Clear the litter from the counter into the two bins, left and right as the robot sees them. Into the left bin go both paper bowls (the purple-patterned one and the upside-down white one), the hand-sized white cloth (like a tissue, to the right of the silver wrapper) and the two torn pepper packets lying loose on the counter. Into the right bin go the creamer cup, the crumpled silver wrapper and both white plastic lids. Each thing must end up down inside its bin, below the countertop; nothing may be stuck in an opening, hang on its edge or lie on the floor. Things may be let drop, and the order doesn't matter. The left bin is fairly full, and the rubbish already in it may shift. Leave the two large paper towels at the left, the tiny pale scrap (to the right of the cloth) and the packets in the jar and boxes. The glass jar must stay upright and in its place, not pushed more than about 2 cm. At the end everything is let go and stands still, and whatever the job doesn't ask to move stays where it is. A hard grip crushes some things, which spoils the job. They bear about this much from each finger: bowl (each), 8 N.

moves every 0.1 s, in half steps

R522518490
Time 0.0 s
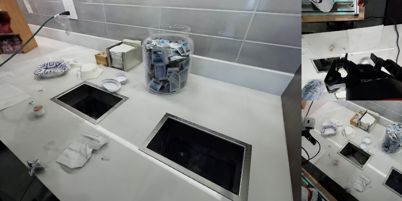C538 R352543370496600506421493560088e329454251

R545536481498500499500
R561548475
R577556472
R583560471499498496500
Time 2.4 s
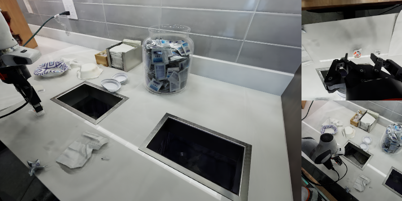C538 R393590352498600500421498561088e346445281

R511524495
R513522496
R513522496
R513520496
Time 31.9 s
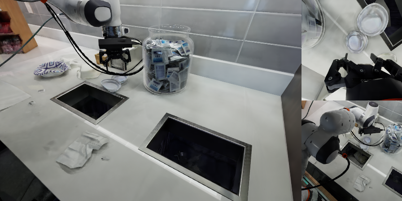C538 R455590424496600501403496477088e392481332

R518558491498496492500
R521536480500496492500
R522516469500496492500
R520506461499496490500
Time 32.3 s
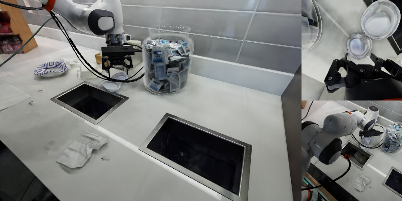C538 R457596422496600501403496476088e394484333

R517502458498496492500
R510500460498496492500
R508496460498496492500
R512496459499496490500
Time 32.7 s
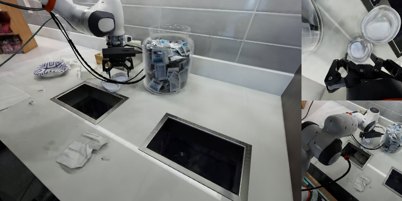C538 R458597420496600500403496476088e395483332

R513496457499498490500
R514496454498498492500
R513496459498496492500
R512496468498496492500
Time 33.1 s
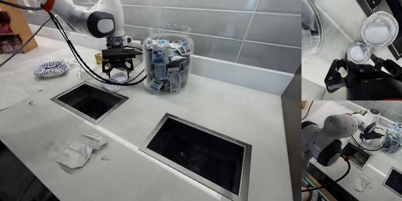C538 R459597417496600500403496476088e395481331

R511496474500496492500
R511496478500496492500
R511494478500496492500
R511494478500498492500
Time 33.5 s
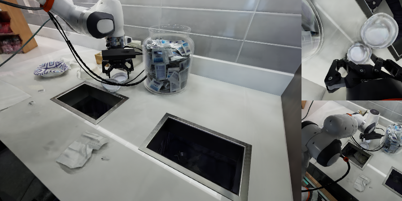C538 R459597416496600501403497476088e395481330

R511494478498498492500
R508496483498498494500
R506496490498498494500
R503498495
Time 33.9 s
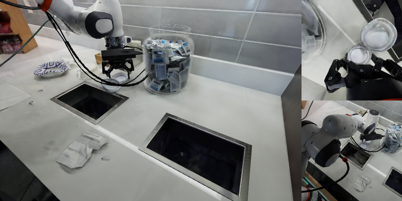C538 R460596414499600500403499475088e394479329

hold
hold
hold
R497502503
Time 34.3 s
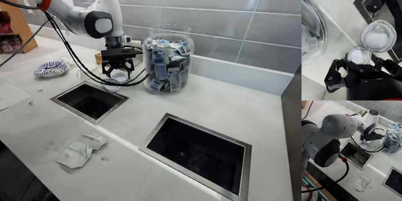C538 R460596413500600500403500475088e394478329

R497502505
R497502505
R495502505
R497502503
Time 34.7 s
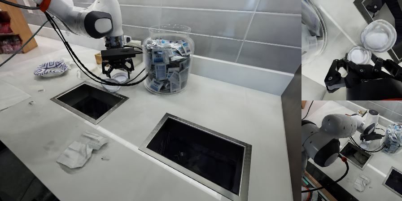C538 R460596414500600500403500474088e393478329

hold
hold
hold
hold
R499502502500502500460
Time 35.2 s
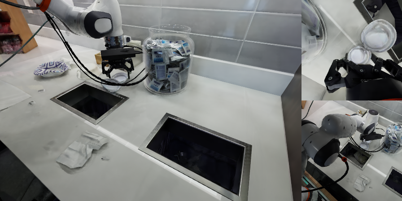C538 R460596414500600500403500474086e393478329

R499504502500502500460
R499504502500502500460
R498504501500502500460
R498504501500502500460
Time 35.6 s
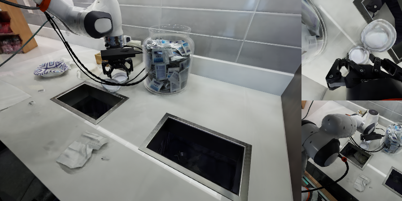C538 R460596414500600500403500475078e393478329

R498504501500500500460
R498500509
R499494517
R498472523
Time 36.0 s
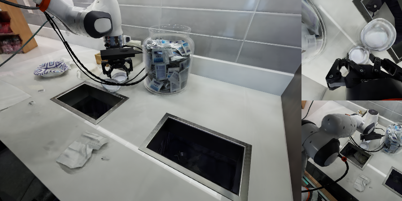C538 R460596414500600500403500475078e393478329

R499448527
R509412502
R515384473
R522398436
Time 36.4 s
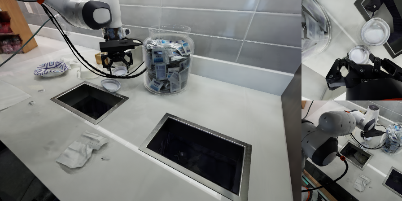C538 R461587416502600501403502475078e392476328

R525422410497496505490
R522454392497492505490
R509480412498490507490
R503490414500490506490
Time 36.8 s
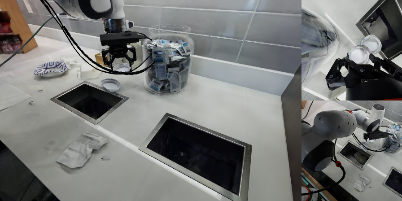C538 R466580404502600499403501475078e391470321

R502492416502488506490
R506490409503488503490
R503488429505490503490
R506486426505490503490
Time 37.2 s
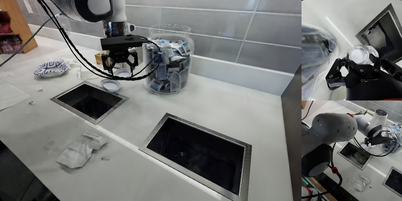C538 R469580392501600497404501472078e390466317

R508486423505490505490
R513488413505488505490
R508488433505490505490
R514488430507490502490
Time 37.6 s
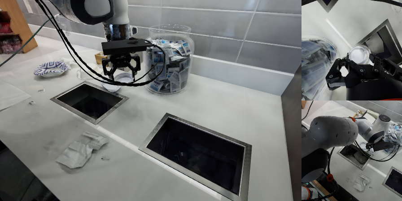C538 R472580381501600497405500469078e389464312

R518488431507490502490
R522488421507488502490
R516488437505490503490
R522490438507490502490
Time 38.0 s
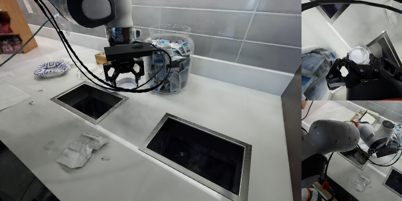C538 R477580370501600497406500467078e390462309

R528490438507488502490
R536492430507488502490
R528490444507490502490
R534492445507490502490
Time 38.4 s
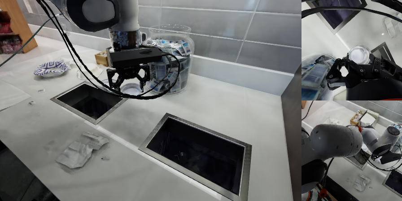C538 R482581360501600497407499464078e391462306

R539492446507490502490
R548494441507488502490
R540494456507490502490
R548496457507490502490
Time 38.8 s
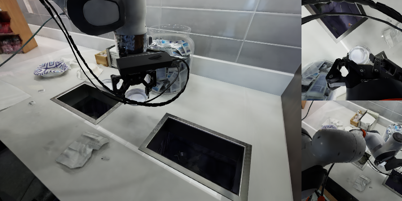C538 R488581350500600497408499461078e392462303

R560498461507490502490
R571502457507488502490
R560504469507490502490
R566506467505490505490
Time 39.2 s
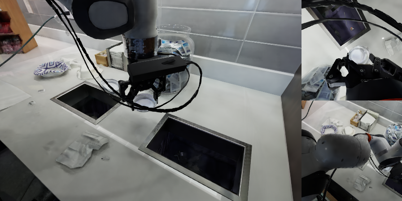C538 R496581342502600497409500458078e396463301

R570508468505488505490
R581506463505488505490
R565504472505490505490
R568506469506490507490
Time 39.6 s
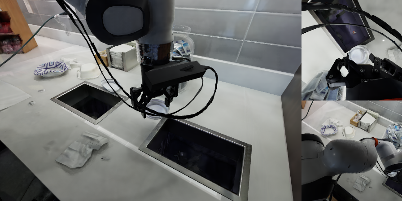C538 R505582335502600497410501456078e401467300

R570506468506490507490
R575506464506488507490
R565504472506490507490
R559506475506490507490
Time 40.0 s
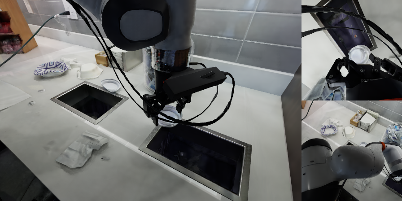C538 R514583328502600497412500453078e406472299

R551504482508490506490
R546502487508492506490
R540502489508492506490
R535502492505492505490
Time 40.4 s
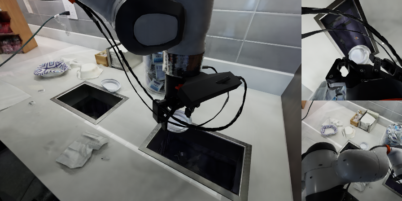C538 R519583325502600497412500452078e409475298

R530500496505492505490
R526500497505494505490
R524500495506494507490
R523500494506494507490
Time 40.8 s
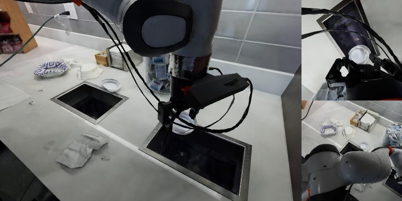C538 R522584323502600497413500451078e411478298

R525500491507492504490
R520500497507494504490
R513500501507494504490
R507498504507494504490
